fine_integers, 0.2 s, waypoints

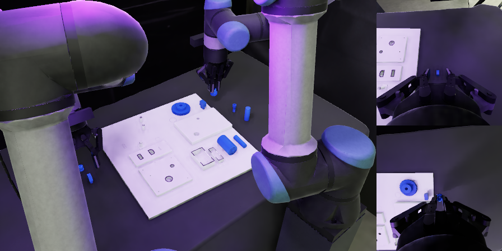R 512 -324 75, 0 0 -100, -13 -99 0, 14. L 474 168 57, -47 6 -88, 12 99 0, 43. Camera -272 427 835, 59 -48 -65, -63 -77 0
51241,-32448,7548,31345,-2040,-26,1397,47368,16754,5703,-1634,-26457,-441,4295

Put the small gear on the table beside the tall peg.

50408,-34898,7137,31342,-2026,-33,9,47361,16744,5710,-1638,-26457,-443,4309
